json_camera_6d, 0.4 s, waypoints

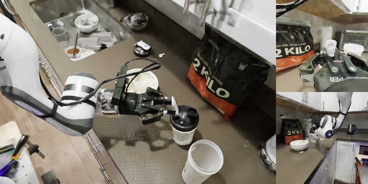R 108 46 652, 99 6 -14, -14 75 -64, 32. Camera 728, 1 -62 -78
{"arm": {"position": [0.108, 0.046, 0.652], "rotation": [-0.069, -0.655, -0.752, -0.138, 0.753, -0.643], "gripper": 0.032}}

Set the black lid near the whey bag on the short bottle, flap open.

{"arm": {"position": [0.120, 0.049, 0.650], "rotation": [-0.109, -0.635, -0.765, -0.139, 0.772, -0.621], "gripper": 0.055}}
